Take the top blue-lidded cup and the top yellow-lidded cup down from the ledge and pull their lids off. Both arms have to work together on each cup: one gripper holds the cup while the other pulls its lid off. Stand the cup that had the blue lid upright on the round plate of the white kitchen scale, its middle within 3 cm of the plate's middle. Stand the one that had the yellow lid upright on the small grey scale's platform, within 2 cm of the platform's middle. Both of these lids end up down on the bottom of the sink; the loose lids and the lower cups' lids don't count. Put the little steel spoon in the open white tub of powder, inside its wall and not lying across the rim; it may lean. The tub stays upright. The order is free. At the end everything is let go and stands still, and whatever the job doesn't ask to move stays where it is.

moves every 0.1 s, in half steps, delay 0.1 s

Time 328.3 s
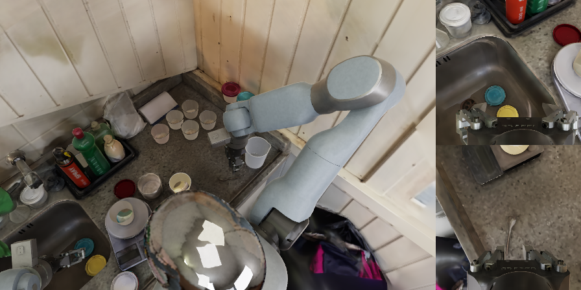C556 R510737379498600499466500594029e569598351 L382731306489587548598500521094e406601207

R507508498e451468490 L502490494
R511508496499498494500 L504492495
R510508498 L502492494
R504504498 L502496494
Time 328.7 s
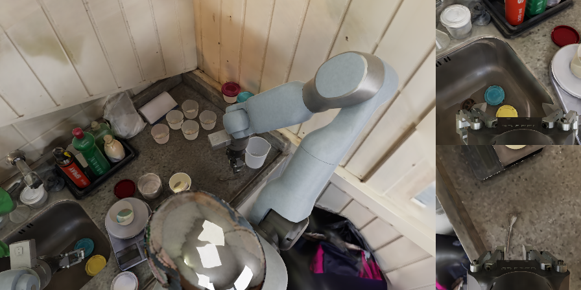C556 R511738379500600500466500594029e563594350 L383729305490587548598500521094e407600205

Re474486494 L500498497
Re474486494
R504502501
hold
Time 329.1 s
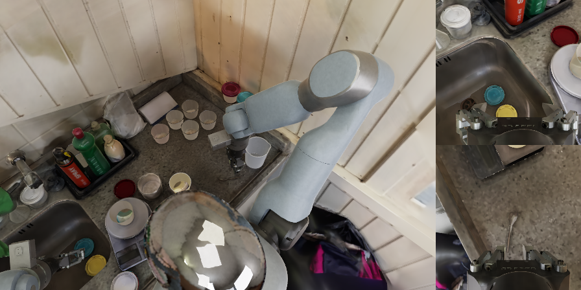C556 R511738379500600500466500594029e560592350 L383729305489587548598500521094e408600205

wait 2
R501506498
R500512497501502498500
R499516494501502498495
R499516492500498500495e476494507
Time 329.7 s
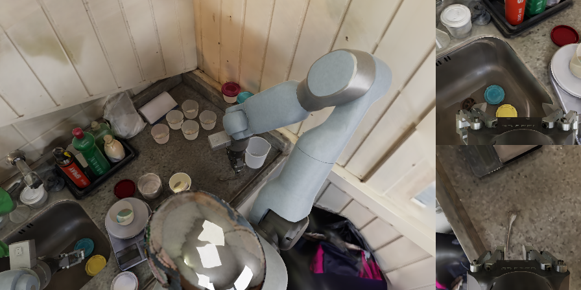C556 R512740380500600501467499594029e559592351 L383729305489587548598500521094e408600205

R499512492e475492502
R505512494
R504514493
R502514491
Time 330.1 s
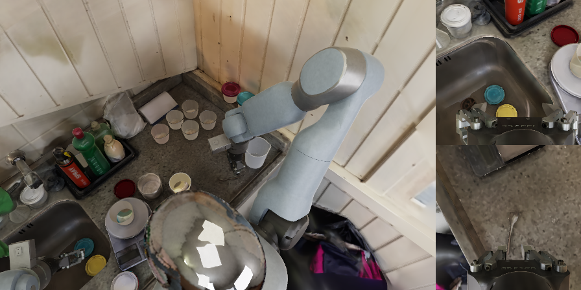C556 R512742379500600501466499594025e556592352 L383729305489587548598500521094e408600205

R502514491
R501516493498500499495e482500509
R501514493e481498508
R502512494500500500495
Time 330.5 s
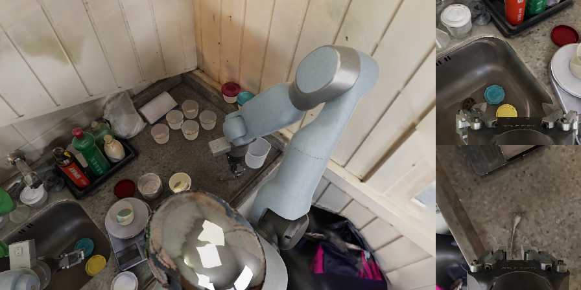C556 R512745378501600500466500594022e555593354 L383729305489587548598500521094e408600205

R499512494
R502514491
R501512493
R499510494
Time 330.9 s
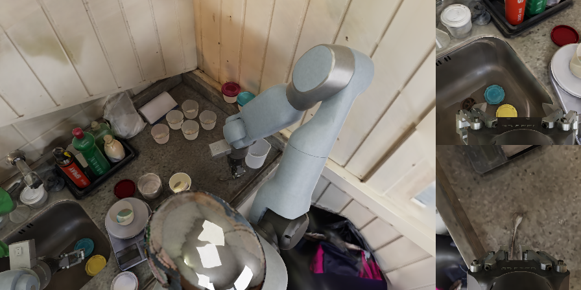C556 R512747378500600501466499594020e553594356 L383729305489587548598500521094e408600205

R501508496
R498506496e486498501
R498506496e485496503
R500500500
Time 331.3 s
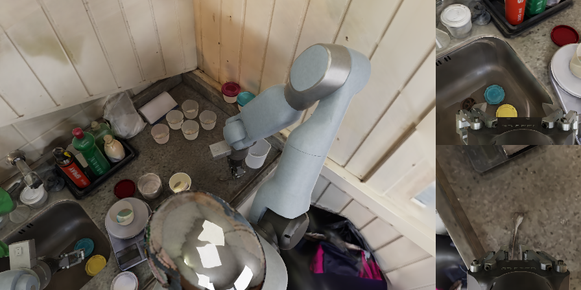C556 R512748378501600501466499594018e552594357 L383729305489587548598500521094e408600205

hold
R500498500
R501496498
hold
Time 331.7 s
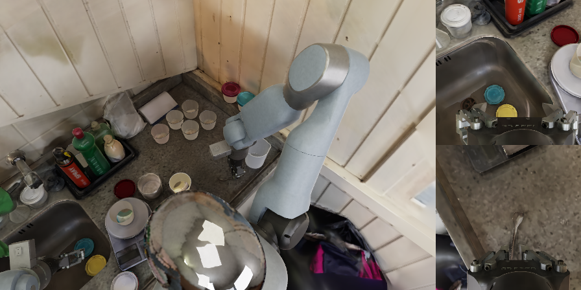C556 R513748378500600501466500594018e552594357 L383729305489587548598500521094e408600205

R498500499500500500491
R498504499500500500491
R498504499500500500484
R498502499500500500489
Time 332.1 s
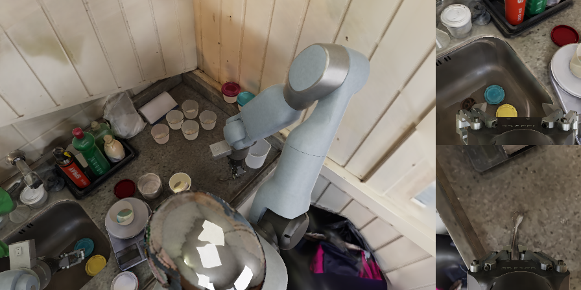C556 R513748378501600501466499594007e552594357 L383729305489587548598500521094e408600205

R498500499500500500494
R498500499500500500494
R498500499500500500494
R497488500
R497476500
R495452506
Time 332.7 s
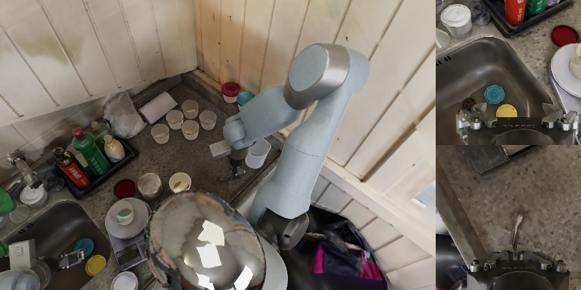C556 R512746378501600501466500594007e552592354 L383729305489587548598500521094e408600205

R492438509
R493446512
R493460512
R496480507
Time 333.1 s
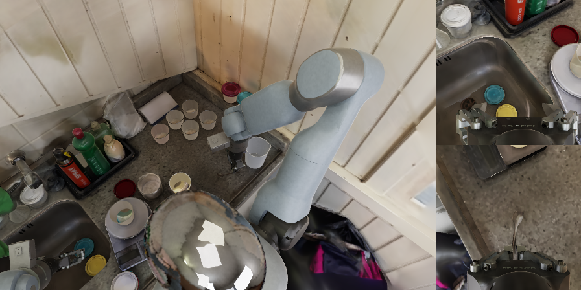C556 R511737378501600500466500594007e553588347 L383729305489587548598500521094e408600205

R498490506
R499496502
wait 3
R495492506502494501494
R490488510504488501494
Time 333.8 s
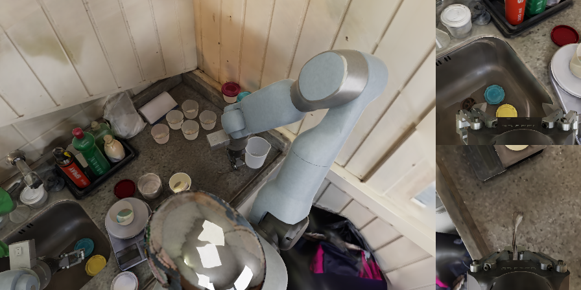C556 R511736379501600501466499594007e554588345 L383729305489587548598500521094e408600205

R470478517512478502494
R455470517513470503494
R442470514516466503494
R436472512516466503494
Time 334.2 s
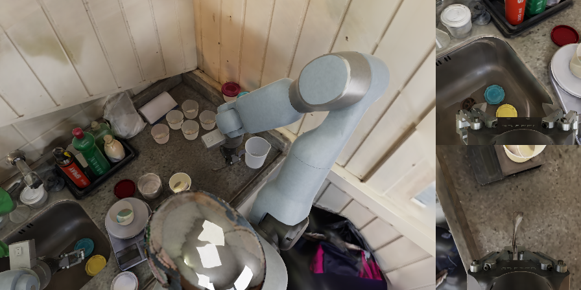C556 R503730383498600510448491585007e552586342 L383729305489587548598500521094e408600205

R433472509517464501494
R433474509517462501494
R431476508516462503494e493500502
R434476508516464503494e495502506
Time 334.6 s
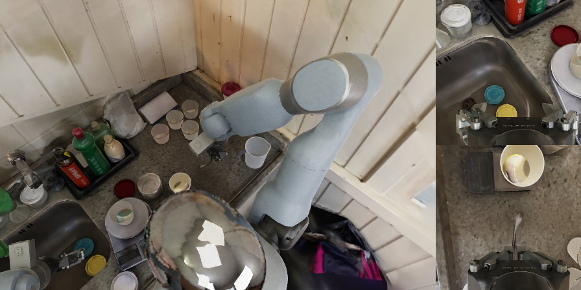C556 R491725385493598519430482569007e549584340 L383729305489587548598500521094e408600205

R431474508516464503494
R431472511517464501494
R431474511517464501494
R433476509516464503494
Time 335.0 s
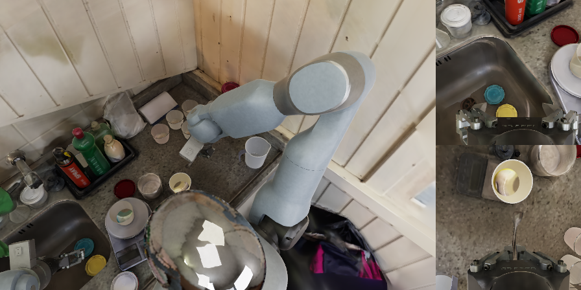C556 R475719387485594529414473543007e546583340 L383729305489587548598500521094e408600205

R438484500516464503494e488500505
R444488493517464501494
R450498482516464503494
R455502476516464503494
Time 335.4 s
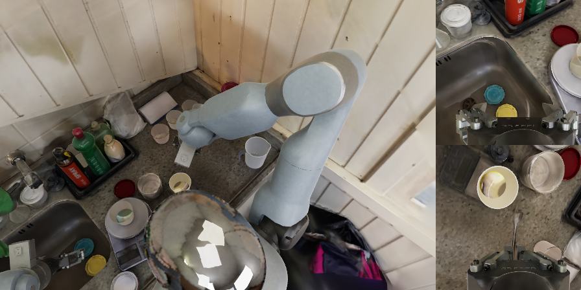C556 R464716387476591535407468520007e543583340 L383729305489587548598500521094e408600205

R458506473516464500494
R456506472516462500494e484504513
R456506472516462500494e489506520
R456506472514464501494
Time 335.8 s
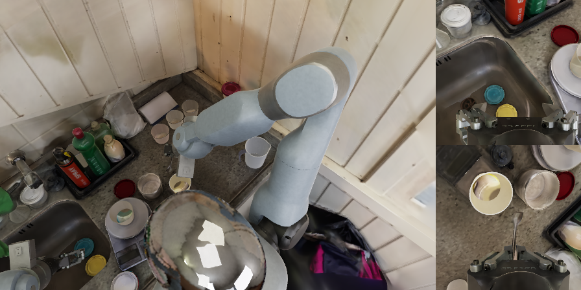C556 R453716383464585538407466487007e538583340 L383729305489587548598500521094e408600205

R455504473514464501494
R456504474514464501494
R456504474514464501494e482508519
R456506474516464500494e482510524
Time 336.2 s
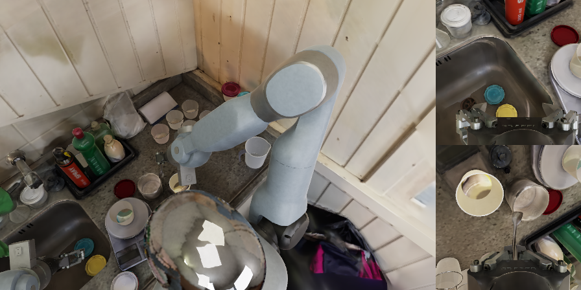C556 R444715378453580537414469459007e534583342 L383729305489587548598500521094e408600205

R455504473514466501494
R456504472514466501494
R458504473516464503494
R456506474516464503494e481512526
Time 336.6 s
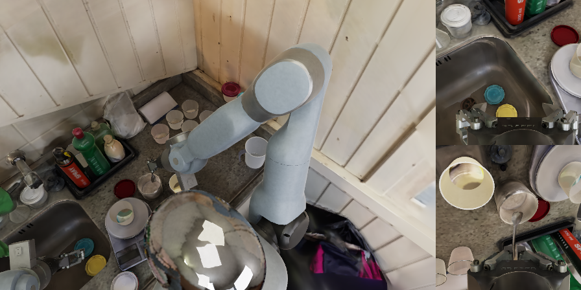C556 R434715373442575533428473435007e529585345 L383729305489587548598500521094e408600205

R469522477513468500494e478520539
R478534477510472500494
R494546482507482501494
R509554486504490498494
